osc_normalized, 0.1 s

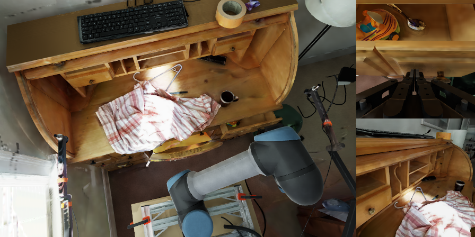R 338 -537 84, 56 0 -83, 0 -100 0, 1. Camera 153 36 1260, 32 -9 -94, -26 -96 0

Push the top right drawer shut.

[0.035, 0.000, 0.002, 0.000, -0.012, -0.001, 1.00]
